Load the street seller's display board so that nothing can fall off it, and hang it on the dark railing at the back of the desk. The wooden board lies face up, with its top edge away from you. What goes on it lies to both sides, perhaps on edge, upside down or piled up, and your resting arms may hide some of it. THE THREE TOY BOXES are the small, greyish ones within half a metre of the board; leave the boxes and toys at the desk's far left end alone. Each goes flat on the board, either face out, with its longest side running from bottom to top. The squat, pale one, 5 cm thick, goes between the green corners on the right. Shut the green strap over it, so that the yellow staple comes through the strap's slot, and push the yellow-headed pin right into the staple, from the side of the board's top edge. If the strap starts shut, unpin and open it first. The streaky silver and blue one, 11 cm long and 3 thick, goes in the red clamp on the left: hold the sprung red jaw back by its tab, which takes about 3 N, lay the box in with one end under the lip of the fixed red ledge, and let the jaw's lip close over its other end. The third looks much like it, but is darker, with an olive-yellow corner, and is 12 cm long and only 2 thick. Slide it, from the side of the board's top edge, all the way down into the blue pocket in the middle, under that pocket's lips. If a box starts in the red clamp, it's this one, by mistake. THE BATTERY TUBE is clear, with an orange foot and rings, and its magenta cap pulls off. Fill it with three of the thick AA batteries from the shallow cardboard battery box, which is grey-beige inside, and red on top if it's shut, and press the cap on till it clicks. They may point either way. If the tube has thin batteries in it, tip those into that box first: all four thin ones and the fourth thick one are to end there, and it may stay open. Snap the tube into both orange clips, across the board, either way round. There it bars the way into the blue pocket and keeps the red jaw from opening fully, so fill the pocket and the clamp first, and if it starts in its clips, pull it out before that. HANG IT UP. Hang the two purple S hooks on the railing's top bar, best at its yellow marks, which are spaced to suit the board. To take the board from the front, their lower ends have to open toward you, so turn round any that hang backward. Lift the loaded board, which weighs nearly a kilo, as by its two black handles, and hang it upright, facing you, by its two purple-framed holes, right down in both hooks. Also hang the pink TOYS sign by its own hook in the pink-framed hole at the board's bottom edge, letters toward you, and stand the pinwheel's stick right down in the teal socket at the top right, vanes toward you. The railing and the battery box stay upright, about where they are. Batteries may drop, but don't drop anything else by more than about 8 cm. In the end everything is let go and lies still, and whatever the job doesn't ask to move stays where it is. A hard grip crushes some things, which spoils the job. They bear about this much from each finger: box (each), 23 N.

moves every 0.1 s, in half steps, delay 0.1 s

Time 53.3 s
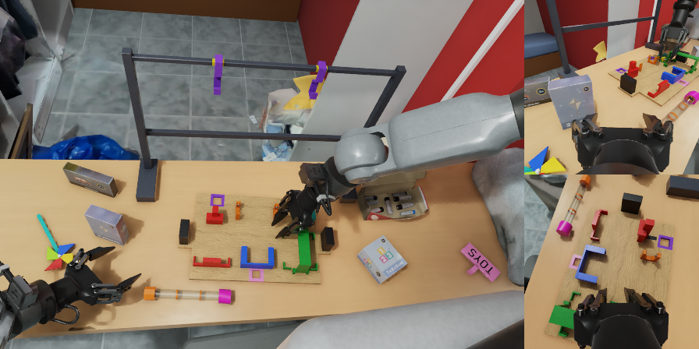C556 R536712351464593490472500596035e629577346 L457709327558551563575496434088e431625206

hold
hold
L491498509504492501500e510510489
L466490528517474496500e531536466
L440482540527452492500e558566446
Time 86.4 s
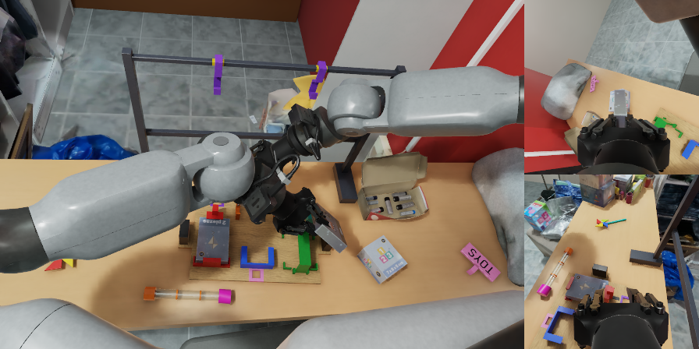C556 R510680363435574485469492595045e635578344 L557670332576565499443567453016e426611284

R623412471525454522500e631486431
R631432458528452516500e621496426
R630452454527454510500e607504426
R615472458523462505500e588512434
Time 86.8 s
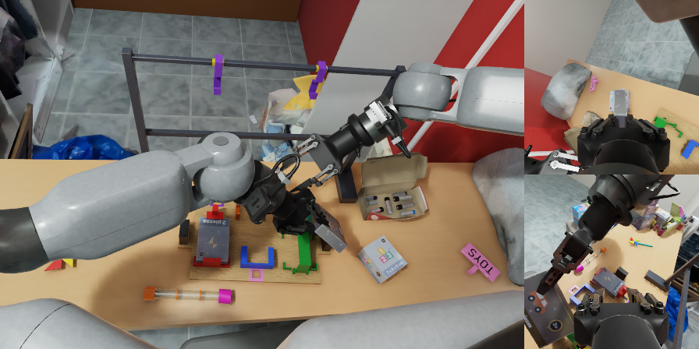C556 R538664352434569471435467569045e660576331 L557670332576565499443567453016e426611284

R589486470518472502500e566514447
R555492481510484501500e539510467
R523496497504496501500e516504484
R506498501
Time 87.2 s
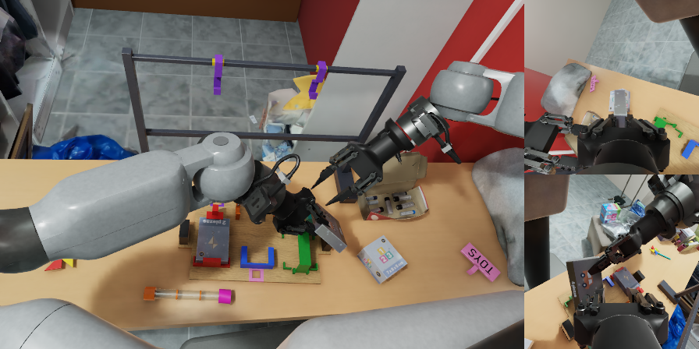C556 R550662347437571468427461557045e670577323 L557670332576565499443567453016e426611284

hold
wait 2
R511508491498494502500e504508501
R533526468494480503500e505524505
R552544457489472505500e507538509
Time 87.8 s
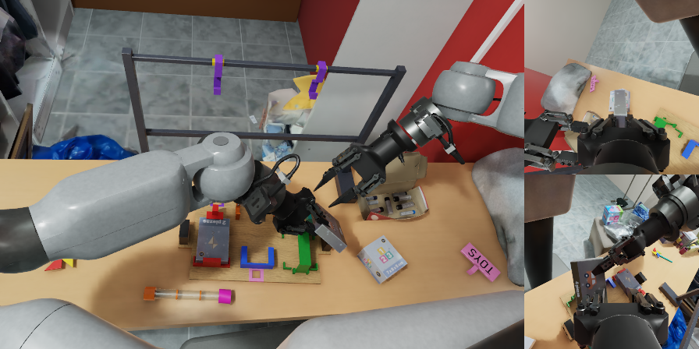C556 R554663344439570462423461551045e671579323 L557670332576565499443567453016e426611284

R545540466489478505500e505534509
R522520489494492501500e501518504
R504506501
hold
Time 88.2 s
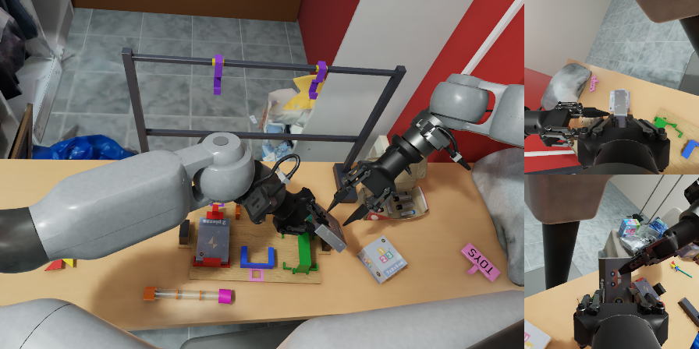C556 R560668340443567453419462545045e671583324 L557670332576565499443567453016e426611284

hold
hold
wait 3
R498502498500500500540
R497504495500500500540
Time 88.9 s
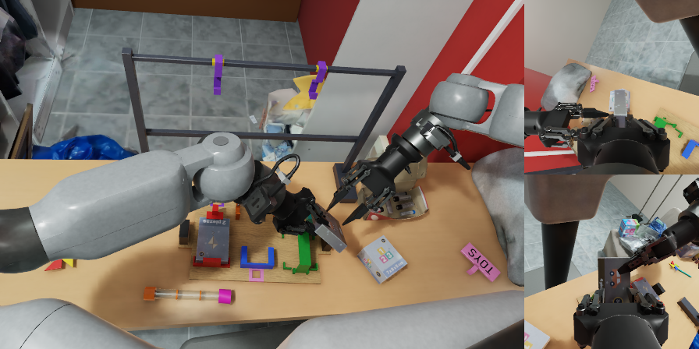C556 R559668340442567453419462546056e671583324 L557670332576565499443567453016e426611284

R497506494500500500533
R497506492500500500515e508520499
R497508492500500498505e510524499
R497506492
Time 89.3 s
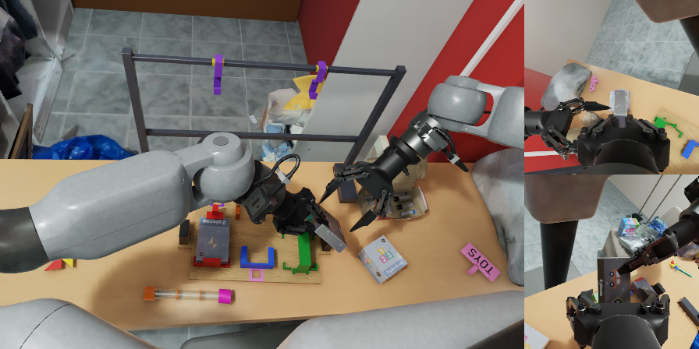C556 R558669339442567454419462546089e672585324 L557670332576565499443567453016e426611284

R497506492
R495508493
R495508493
R495508493e506520501
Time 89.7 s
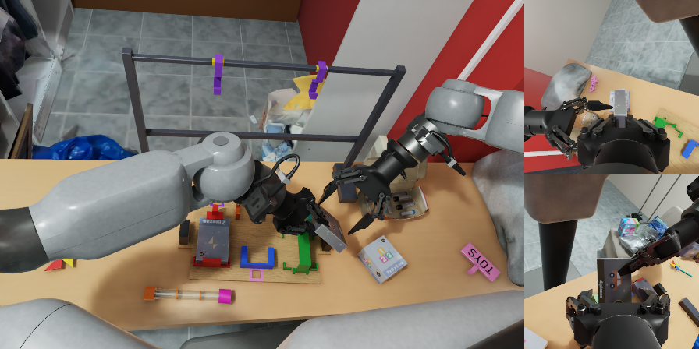C556 R557671338442567454420463546089e672587324 L557670332576565499443567453016e426611284

R495508493e506522501
R499504494
R499504494
R497506495
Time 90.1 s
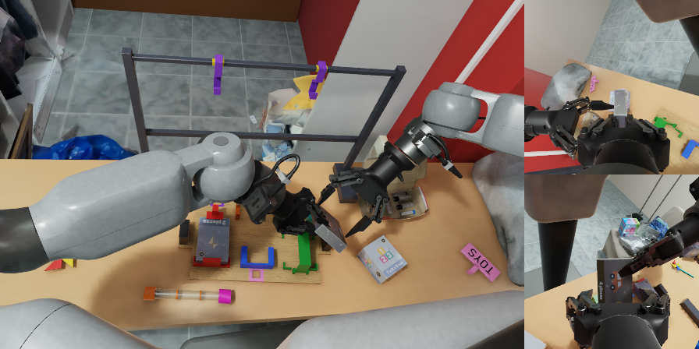C556 R556672337442567454419463546089e673589325 L557670332576565499443567453016e426611284

R497508494
R495508493
R495508493e502516502
R497506494e504518501
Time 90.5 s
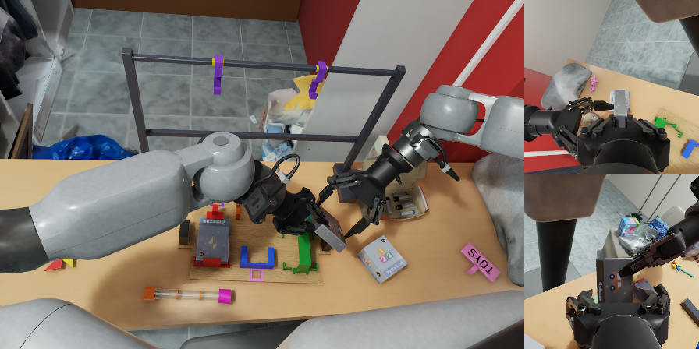C556 R555673336442567454419463546089e673590325 L557670332576565499443567453016e426611284

R499502496500500502494
R502502498500500500494
R502502498500500500488
R502500498500500500488
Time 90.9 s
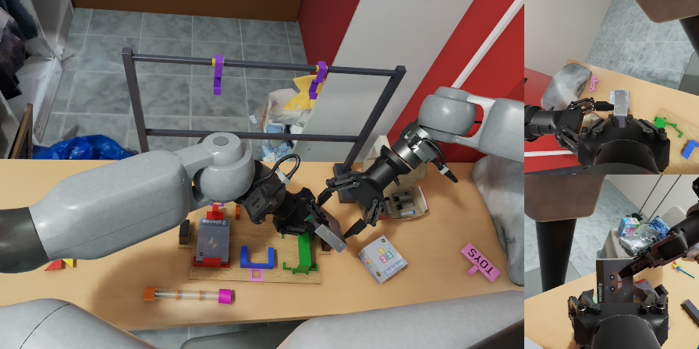C556 R555673336442567454420462546083e673592325 L557670332576565499443567453016e426611284

R502500498500500500488
R502500500500500500488
R500500500500500500488
R500500500500500500488
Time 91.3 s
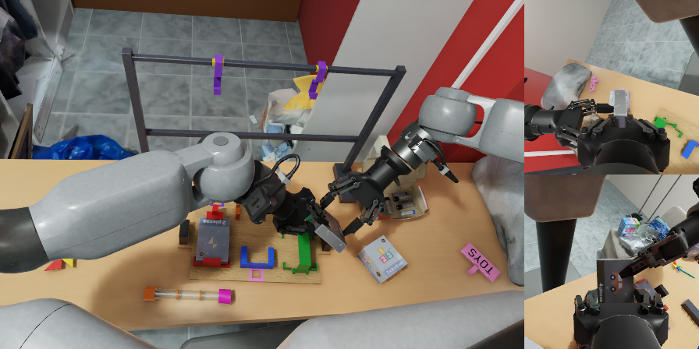C556 R555673336442567454419462546065e673592325 L557670332576565499443567453016e426611284

R500500500500500500488
R498500500500500500490
R498498500500500500494
R498498500500500500494
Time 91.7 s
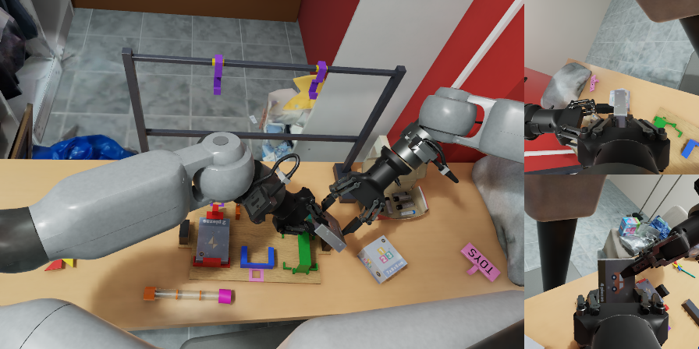C556 R556674336442567454419463546063e673592325 L557670333576565499443567453016e426611284

R498500500500500500494
R498500500500500500504
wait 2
L500500500500500500514
L500500500500500500514
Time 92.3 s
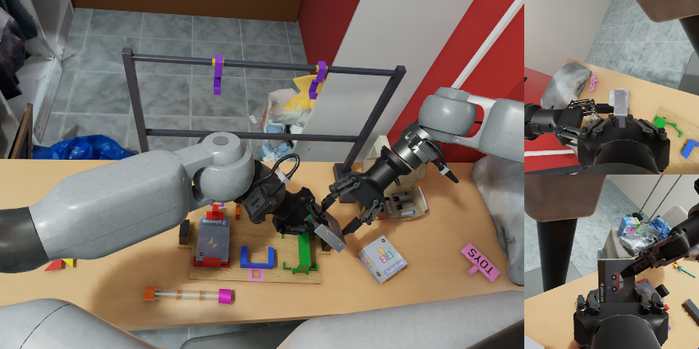C556 R555674336442567454419463546063e673592325 L557670333576565499443567453017e426611284

L500500500500500500510
hold
hold
hold
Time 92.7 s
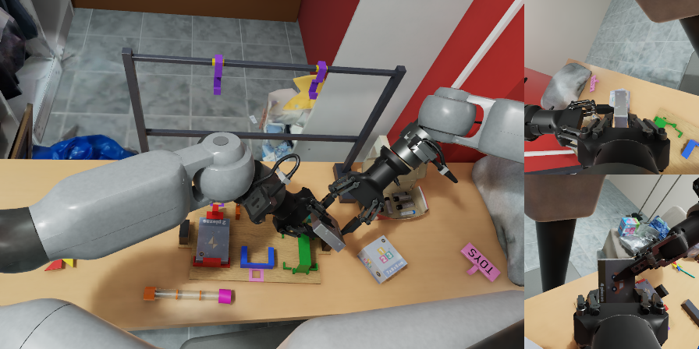C556 R555673336442567454419462546063e673592325 L557670332576565499443567453028e426611283

hold
L490492501
L482484501
L483488504
L484488502
L478484501e491478481
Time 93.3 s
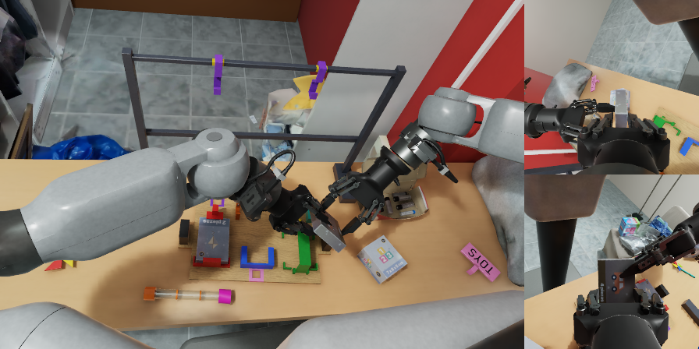C556 R555674336442567454419463546063e673592325 L554667332576565499443567453028e425610281

L481486503e494478485
L481490503
L478486501
L482490501
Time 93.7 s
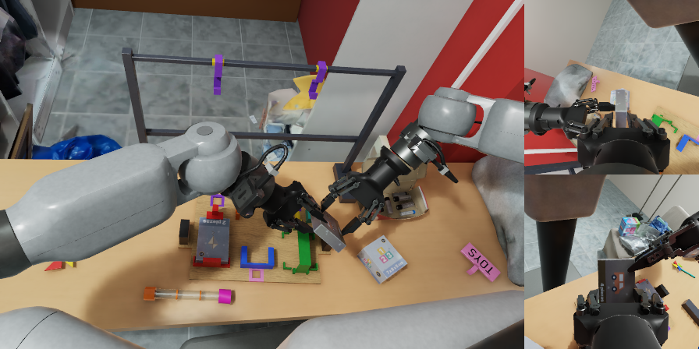C556 R555674336442567454419463546063e673592325 L551664332576564499443567453028e424607279

L483486504
L480482501
L483486506
L483486506500498500540
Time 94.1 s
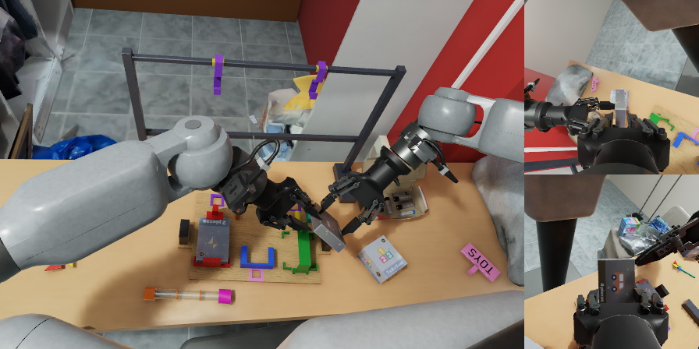C556 R555674336442567454419463546063e673592325 L548662332576565499443567453029e422606275

L479482503500498500540
L483486506502498500540
L494494503502500500529
L496498501500500500517
